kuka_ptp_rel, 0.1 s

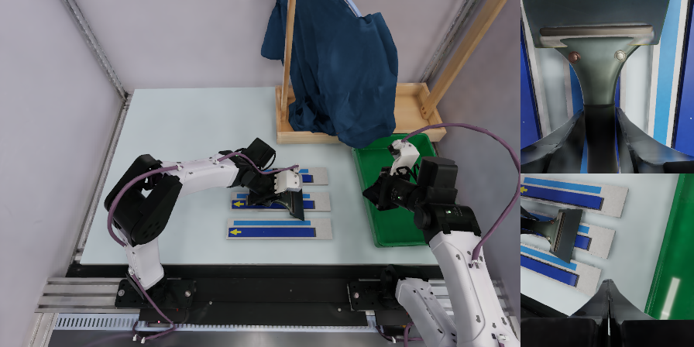R joints -5 44 38 -35 -27 -1, 227 -247 173, 70 41 -59, 28 -91 -29, 0. L joints -42 109 67 -24 23 43, 270 4 39, 2 -55 -83, -100 -1 -2, 28. Camera -126 11 858, 51 2 -86, 1 -100 -2

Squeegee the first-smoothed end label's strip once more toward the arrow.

L: GRIP(0.0)
